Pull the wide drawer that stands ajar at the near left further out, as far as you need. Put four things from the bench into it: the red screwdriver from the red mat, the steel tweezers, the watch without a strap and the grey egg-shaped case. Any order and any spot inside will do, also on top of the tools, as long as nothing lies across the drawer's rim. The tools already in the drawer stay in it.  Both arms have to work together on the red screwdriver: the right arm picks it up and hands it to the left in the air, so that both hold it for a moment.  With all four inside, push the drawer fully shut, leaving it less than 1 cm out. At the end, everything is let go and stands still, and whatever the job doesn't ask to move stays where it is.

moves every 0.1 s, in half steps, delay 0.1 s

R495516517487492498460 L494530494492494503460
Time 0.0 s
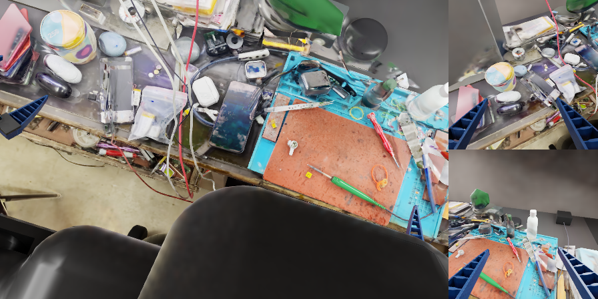C580 R589657253505527596600497496101e543621141 L416660308551560562575504434101e400635207

R491534535472484499460 L489560487486486507460
R482544557461472497460 L485592476476480510460e503482465
R477556567451466494467 L483612470472476512460e501480468
R474560577447462493480e701504590 L481624464469476515460
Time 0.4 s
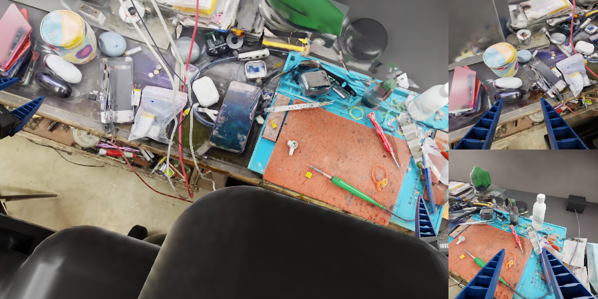C580 R588666259495548588600498507049e563618142 L412674306540570559583501444047e401634204

R478564582442462493493e691524641 L486620467470476512461
R488560587444462490500e676520680 L485618469472476512476
R491548588450462490500 L486618471472474512494
R490540569460472495500 L490596478475480509500e509518518
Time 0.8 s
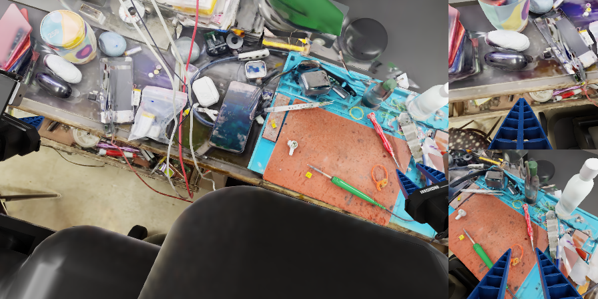C580 R583682274476582552594506534035e598620170 L406702298518587546593500463000e405637203

R493526560471478495500 L497574484481486507500e500510519
R495512534487488498500 L495538493491494505500
R498498520 L504510499
hold
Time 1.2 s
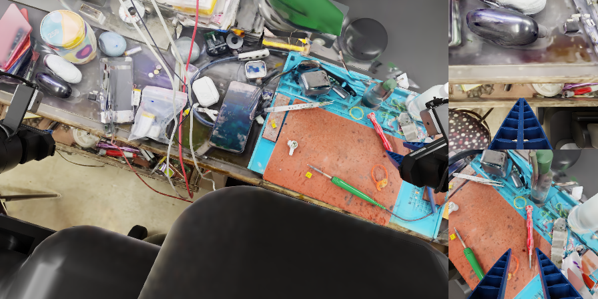C580 R582686282473588539590509542035e606621190 L406711296513591540595500469000e406639206

hold
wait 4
R502526506500502500493 L501524504
R505550513500502500493 L502548506
R504554511 L503562503
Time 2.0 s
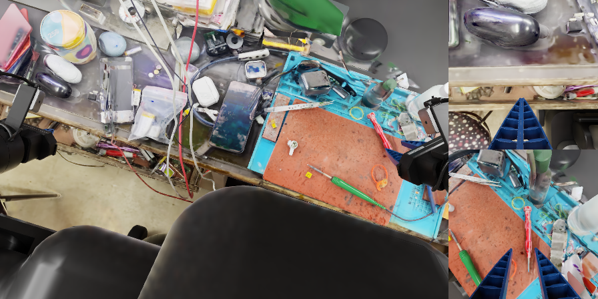C580 R582689283473588540590509542031e605622191 L406714297513591540595501469000e407640207

R504544511 L504564505
R502530506 L503550503
R501520502 L503534501
R501508502500500500472 L496516489e490490495
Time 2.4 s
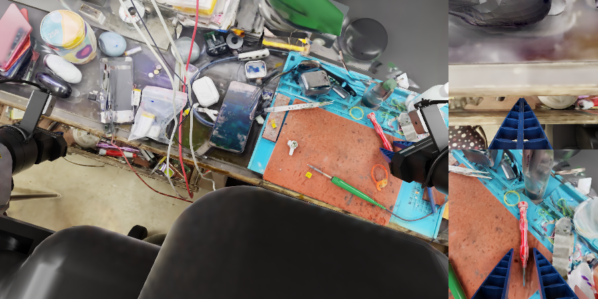C580 R583697285473588539590509542029e603626193 L406726298513591540595500469000e409642209

R501502502500500500472 L494506477e485482482
R500502500499500498486 L484502455
R499502498499500498489 L482502443
R499502496498500501488 L476504432
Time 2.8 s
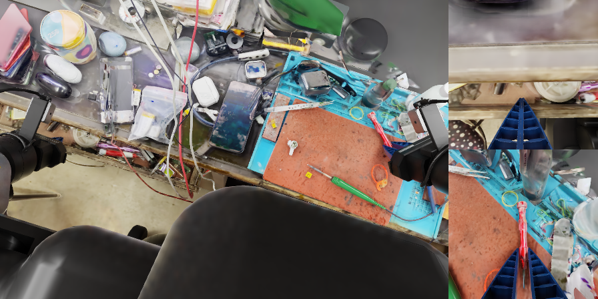C580 R583698285474588540591508541013e603627193 L406726294514590542595501468000e407640206

R499502496498500501488 L473508423
R501492497499504503490 L474508425
R499484498500506506490 L474508426
R497470499502508512490 L478508438e489466468
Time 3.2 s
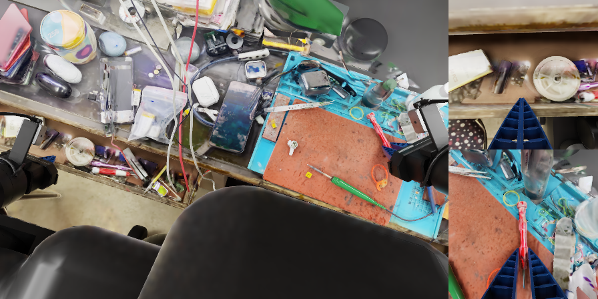C580 R583697285472588539591511540013e603626193 L402726282514590542595501468000e408635197

R496464499501510515490 L482508449e488470477
R493462498500510513490 L491492474494502496500
R489462498500510513490 L499478492493504492500
R487464498500508513490 L512444504495510487536
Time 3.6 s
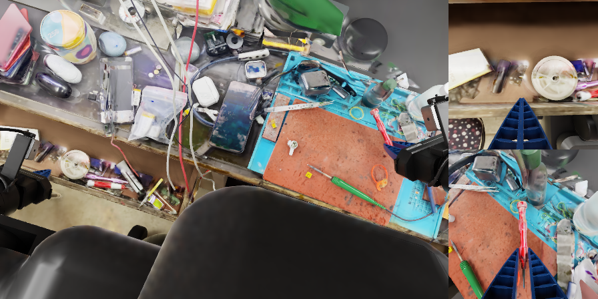C580 R580689284466584542592521533013e604625190 L400724276517591539594496467000e404629194

R485466499500508511490 L527414512495514480536
R482466498501508510490 L541414515495516480526
R480466497501506510490 L556422521496516482506
R484474497501506508490 L553440518495514485500
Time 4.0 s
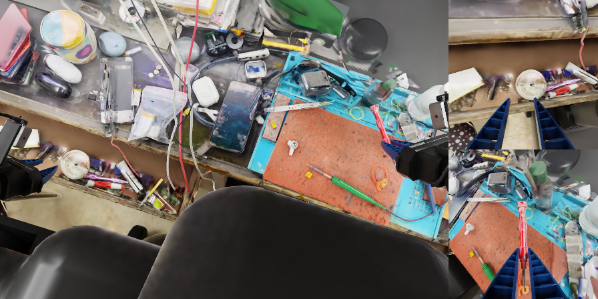C580 R576683284462581544592528529013e604624189 L408709278532588534590483459035e397624196

R489480500500506506490 L540454518496510489500
R494488500 L520476510500504494500
R500494500 L504492505
hold
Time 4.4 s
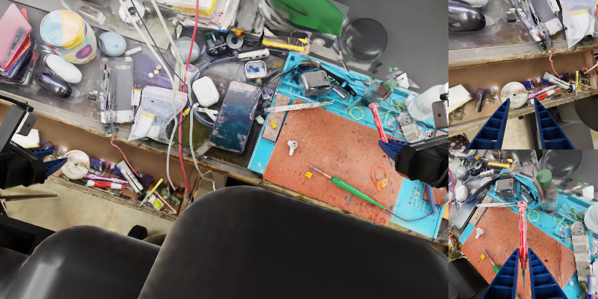C580 R574680284460580545591532526013e604624188 L415702281540586530586476454035e393622200

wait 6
R470498506503504508490 L527484510497500492500
R440496510505508515490 L557466523495500487500
R405496512507512525490 L592446540497504480500
R386496514507516532490 L611438546498504475500
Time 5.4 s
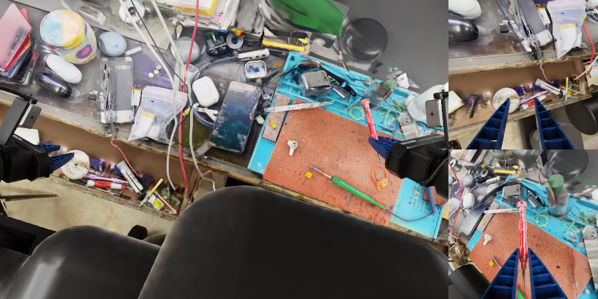C580 R564679286455574550589539521013e600628186 L425696285548583528584467457035e392624204

R376496514507516533490 L622436544497502473500
R376494514509516533490 L625438541497502473500
R376494514509518533490 L628442538497504473500
R376494514508518535490 L629444535496504472500e500530568
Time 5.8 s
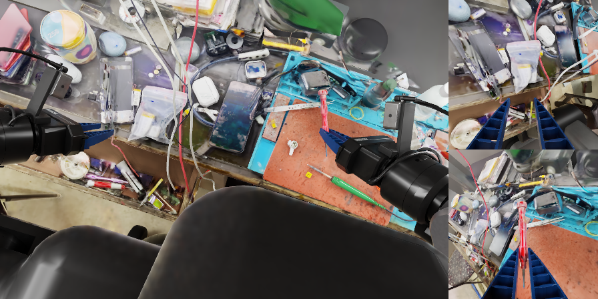C580 R543678289448561560582556514013e589638183 L447685293561575526577452458035e392629213

R374492515508516535490 L631446530496504472500e509534567
R376492516507516533490 L630450526495504474500
R376492516508518535490e372542479 L634450525497502473500
R376494514506518536490e371528477 L636452524497502473500
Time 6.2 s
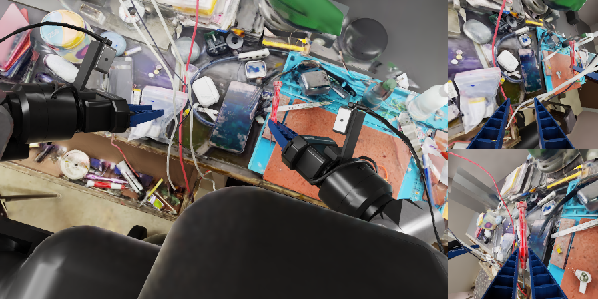C580 R519676293444544571568572509013e570648180 L473675299575562523566436461035e395636225

R398498510504514528490 L612460516498504477500
R420496507504510522490 L588468514498502482500
R457498504502506512490 L545486508499500492500
R483502500e498500501 L515494501
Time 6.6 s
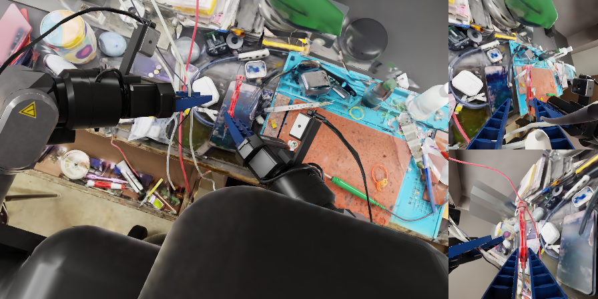C580 R501675296445531577555583506013e552652177 L493668302583551521556426462035e402644234

Re510500503
hold
hold
hold
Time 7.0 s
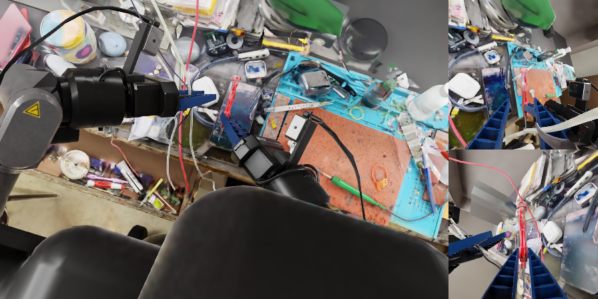C580 R500676295445531578554584505013e551652177 L494667302583551521555426461035e403644235

hold
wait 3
L523512505
L546526509
L548526509
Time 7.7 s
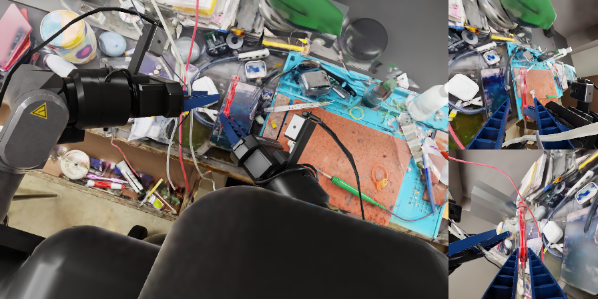C580 R500676296445531578554584506013e551652177 L498670303583551522556427461035e405646236

L541522507
L525514506
L516508503
L506504504497500499464
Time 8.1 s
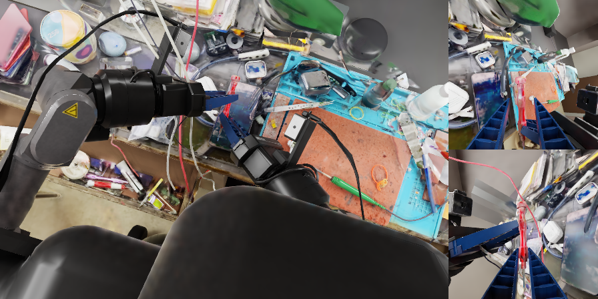C580 R500676296445531578554584506013e551652177 L504673304583551522555426461035e410648238

L503502503497500499464
L501500502500500500479
L498500501500500500487
L498500501500500500487
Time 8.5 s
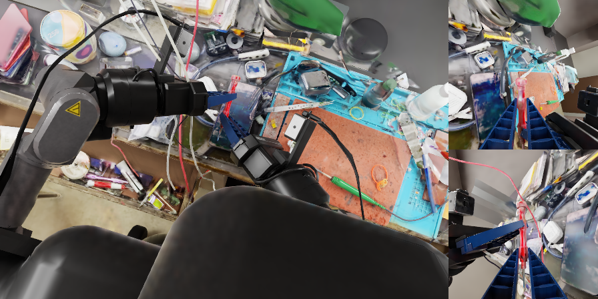C580 R500675296445531578554584506013e551652177 L505673304584551521555426461013e410649238

L499500503500500500487
R499500498500500500529
R499500498500500500529
R500500500500500500521
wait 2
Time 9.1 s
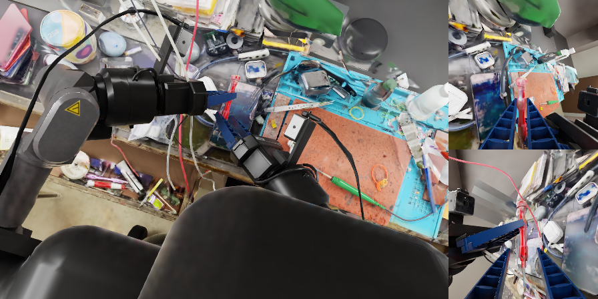C580 R500675296445531578554584506040e552652176 L504673304584551521555426461013e410649238

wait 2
R513494483
R525488468
R562482447500500494500 L475494490503502503490
R588476431502502489500 L450486479506506504490
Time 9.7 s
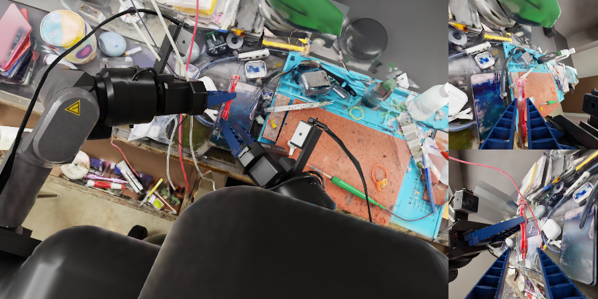C580 R504673291445531577554584506040e556649172 L504673304584551521555426461013e409648238

R609482436504504475500 L443500469518522515490
R617492446503506467500 L446514466530536525490
R623492457504508463500 L446526460536540530490
R624494461504508463500 L446536455538542529490
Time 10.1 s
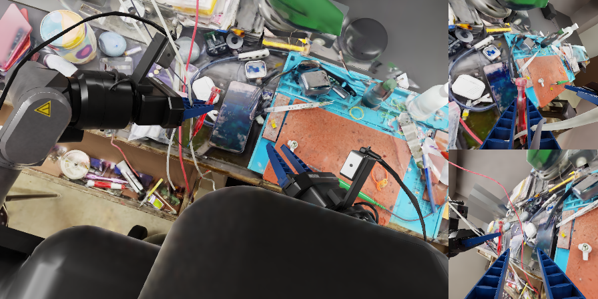C580 R526670279453537580569572507040e569637159 L493674298580558515554442439013e400642237

R627494462506506462500 L448542455535542528490
R627496462503508461500e530424453 L452540455533540529490
R624496461501510460500e510430456 L454540455535540528490
R624494461501510461500 L456540454535542528490
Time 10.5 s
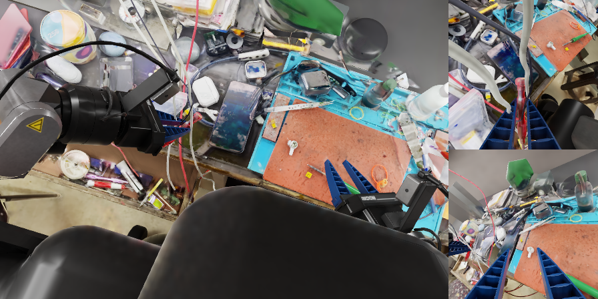C580 R554668271472546584588547504040e577620148 L481683289568572509536478409013e392634234

R626494460498510458500 L456542454535542528490
R628498459496514457500e475458466 L456540454535542528490
R601496469498512465500e472474474 L461544454535540528490
R581496476498510475500 L466546459535540528490
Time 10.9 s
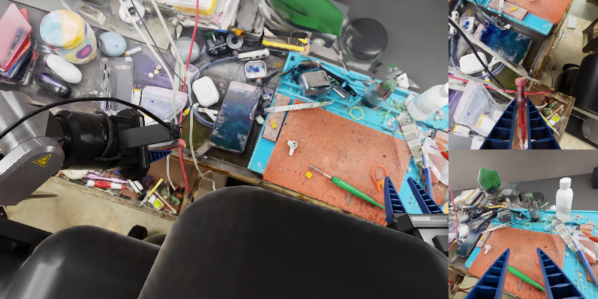C580 R576667265490551585597522498040e577610143 L472690283556582512511506401013e388629230

R544498487497504486500 L477560459533538527490
R515500495 L486574460531536523490
L508600470523528517490
L524622479517522517490
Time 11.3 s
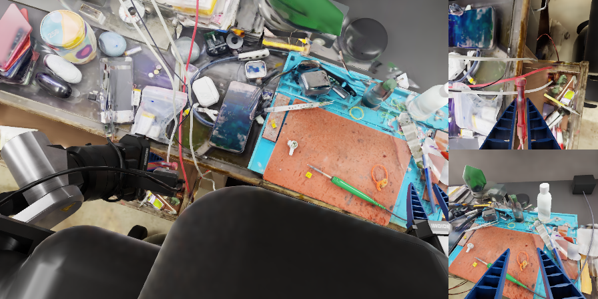C580 R584666262497553585599514495040e576607141 L468704277544588520481531407013e389629223

L530606494510514509490e557558482
L524584502505506502490e547544490
L512558509
L508538506
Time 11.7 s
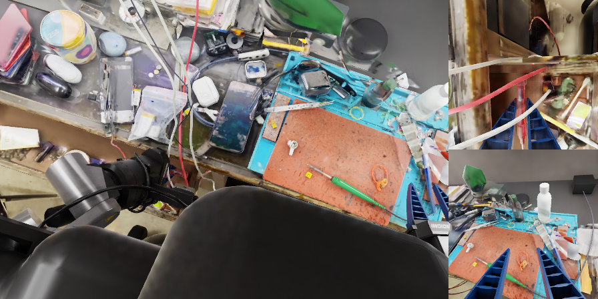C580 R584666262497553585599514495040e576607141 L472726276540589523471536411013e398639220

L506516506
L504504501
L506500498
L504500499
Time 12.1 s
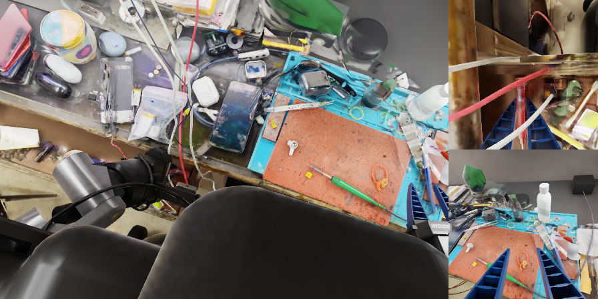C580 R584666262497553585599514495040e576607141 L472728277540589523471536411013e400640221

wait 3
L502500499500500500514
L502500499500500500511
L500500500500500500508
hold
hold
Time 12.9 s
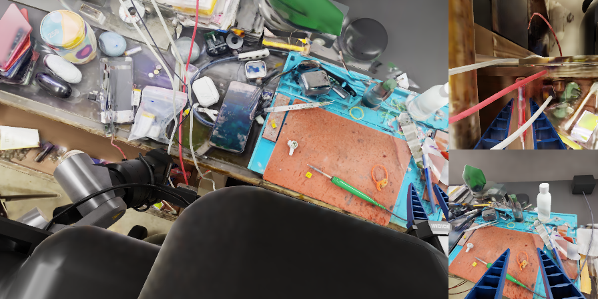C580 R584666262497553585599514495040e576607141 L472728277540589523471536411022e400640221

hold
L497474492498500501500
L496450482
L502406487490496501500
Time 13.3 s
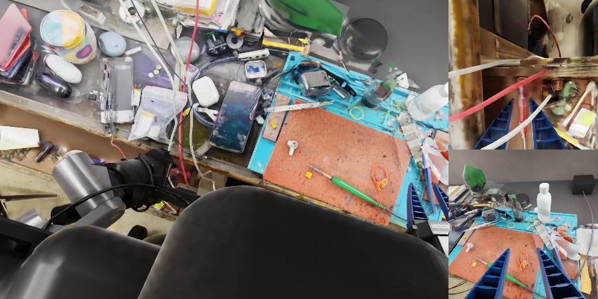C580 R584666262497553585599514495040e576607141 L472724276540589522470535411023e399640221

L508374493480492503500
L543368527482490504500
L565382547484486508500
L603408564493484505500
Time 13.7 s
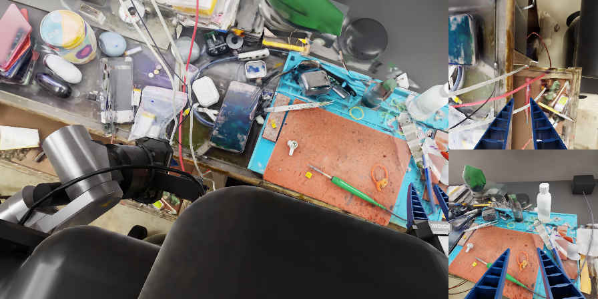C580 R584666262497553585599514495040e576607141 L477702275535593511478519404023e401640233

L616438570503488508500e571432780
L624460569506488511500e617418737
L630466575510484511500e650418680
L636472569513482508500
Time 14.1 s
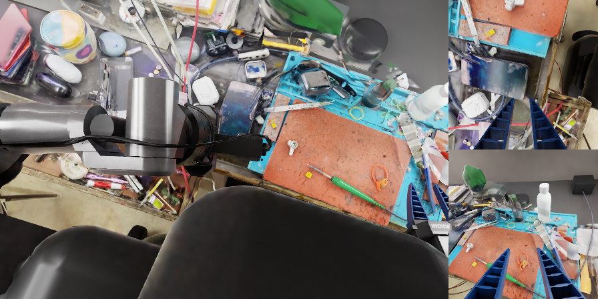C580 R584666262497553585599514495040e576607141 L500691287529595513491516402023e418633278

L633478559511482507500
L632486551506482506500
L634490550506480506500e654458510
L609496534502484506500e626460498
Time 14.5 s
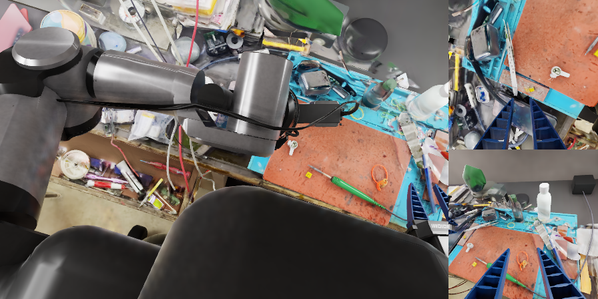C580 R584666262497553585599514495040e576607141 L531687300521595523506522403023e452622293

L585498525501488504500
L541502515501492502500
L513500502
hold
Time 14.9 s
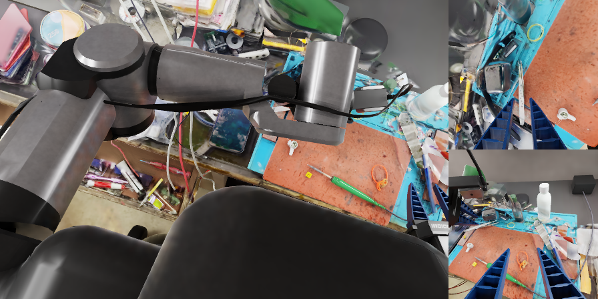C580 R584666262497553585599514495040e576607141 L542687303518595524511523403023e467618291

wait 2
L491522505
L484544510
L485550512
L495544510e504488505
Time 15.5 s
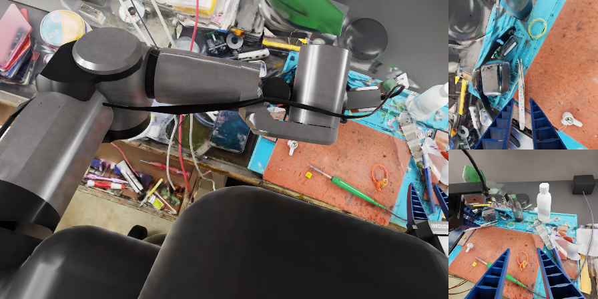C580 R584666262497553585599514495040e576607141 L541693305519595525511523403023e466619291

L502530506e510476509
L500516511
L498508507501502502477
L498504501500502500477
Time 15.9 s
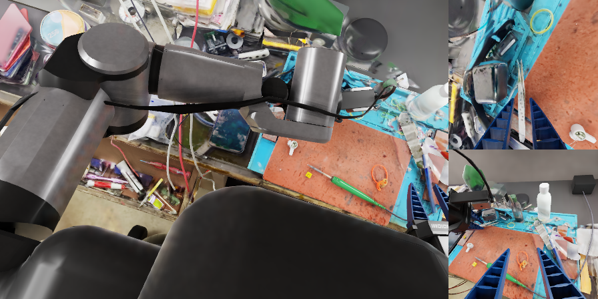C580 R584666262497553585599514495040e576607141 L541697306518595524511523403016e467617292

L499500498500500500489e503482508
L497502499500500500491e503482508
L496500501501500502491
L496500501500500500491
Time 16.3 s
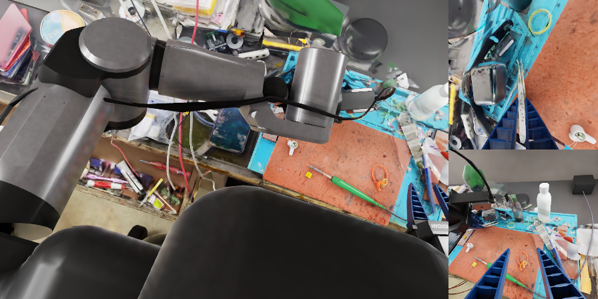C580 R584666262497553585599514495040e576607141 L541697306518595524511523403009e467616293

hold
hold
hold
hold
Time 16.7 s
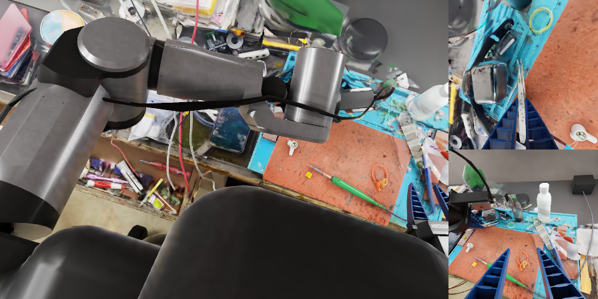C580 R584666262497553585599514495040e576607141 L541698306519595524511523403009e467616293

hold
hold
L496478499
L490456497
L448444491502504499491
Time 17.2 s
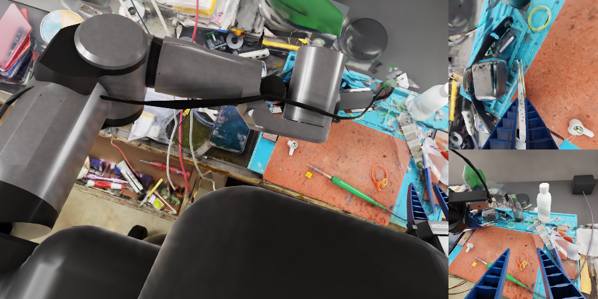C580 R584666262497553585599514495040e576607141 L540695305518595524511522403009e464614294

L404446481499506498491e405452542
L376474478499508498491e381456535
L371494477502512499491
L367510470499514498491
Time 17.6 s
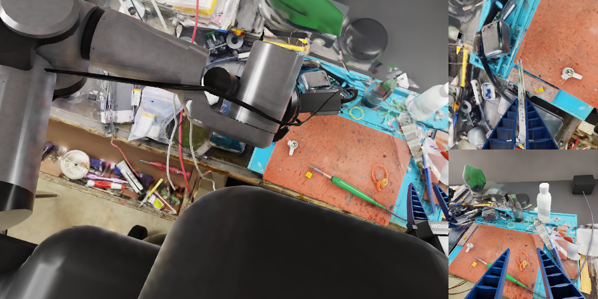C580 R584666262497553585599514495040e576607141 L521687302521595523506522403009e446606300

L369512470499514498491
L365514471499514498491
L367514470499514498491
L365516471499512498491
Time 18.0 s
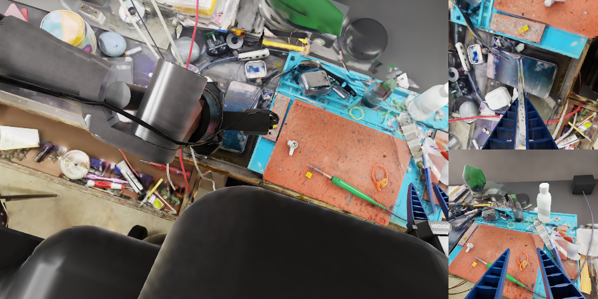C580 R584666262497553585599514495040e576607141 L494689296525594521496523403009e418601296

L366514469499512498491
L362514470499512498491
L364514469497512499491e397432400
L362518470498512501491e419428401
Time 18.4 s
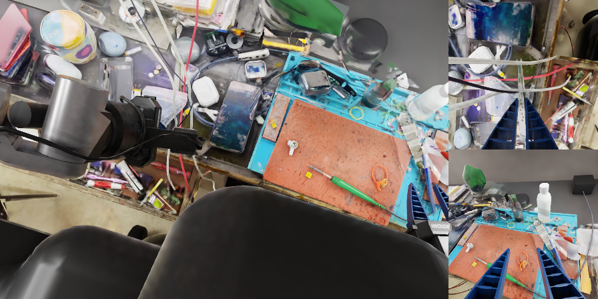C580 R584666262497553585599514495040e576607141 L467691290530594518486523404009e394590281

L363520472500510500491
L373550477505506502491
L385576481510504505491
L429608485515500505491
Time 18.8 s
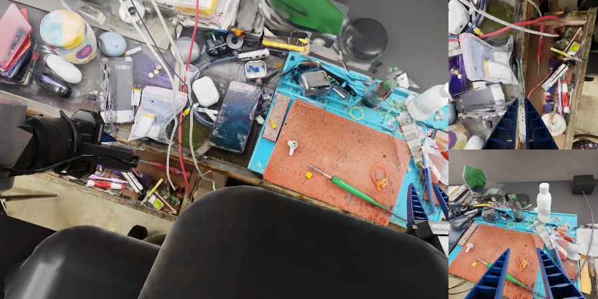C580 R584666262497553585599514495040e576607141 L439700286532592520479528406009e382584264

L466630495520492508491
L491622505514490504491e480656414
L482616510508486504491e497632425
L484574510501490504491
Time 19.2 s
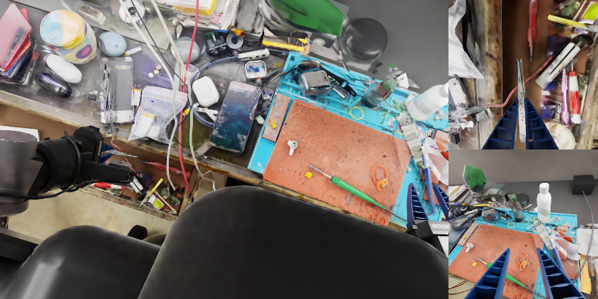C580 R584666262497553585599514495040e576607141 L436720287529591528478535409009e379601256

L503540514
L503518509
L501506504e500510487
Le498506488
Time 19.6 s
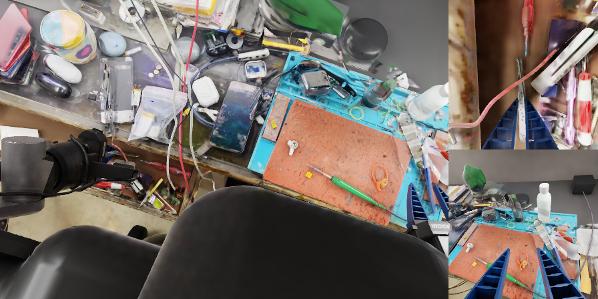C580 R584666262497553585599514495040e576607141 L436728288527592529480535409009e381611252

hold
hold
hold
hold
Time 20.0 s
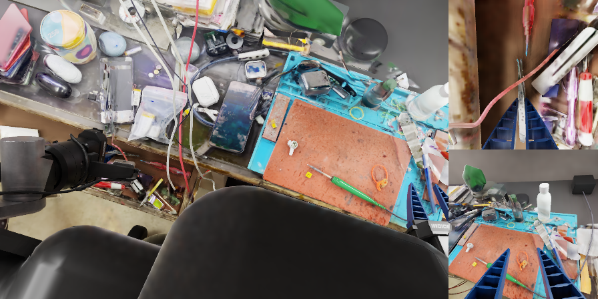C580 R584666262497553585599514495040e576607141 L435728288527592530481535409009e380611251

hold
L500500500500500500514
L500500500500500500511
L500500500500500500508
hold
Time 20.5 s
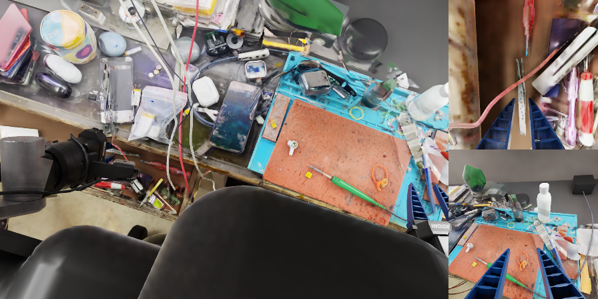C580 R584666262497553585599514495040e576607141 L436728289527591530480536409019e380611251

hold
hold
L499474490
L495450480
L502406487495514504500
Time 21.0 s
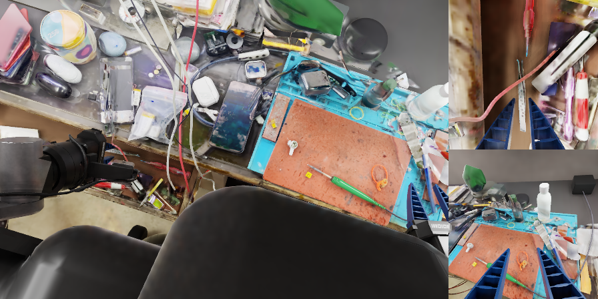C580 R584666262497553585599514495040e576607141 L435723287528591530481536409019e380605253

L511374496489526506500e490374544
L540372530492540507537e510390560
L563388548493546509537
L594418575507546508524
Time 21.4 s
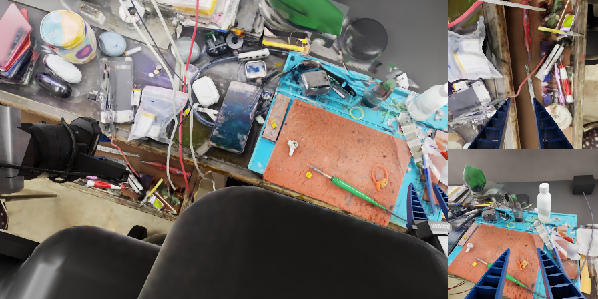C580 R584666262497553585599514495040e576607141 L440702288528595516459527413042e379590260

L616446584517542505505
L632468579517542500500
L630478581520542502500
L630484580520540502500e578592566
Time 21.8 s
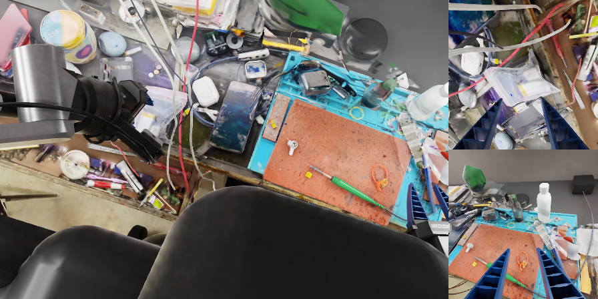C580 R584666262497553585599514495040e576607141 L466692305528595516430532436056e390601274

L629486578518540502500e590578564
L630490573518540502500
L632492568518542504500
L632500555505542521500
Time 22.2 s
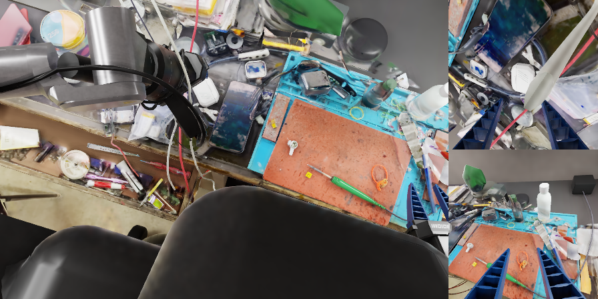C580 R584666262497553585599514495040e576607141 L492691320531593519414536465056e412614288

L634504549495540540500
L619498537495532535500
L593498524497524527500
L543502515499512515500
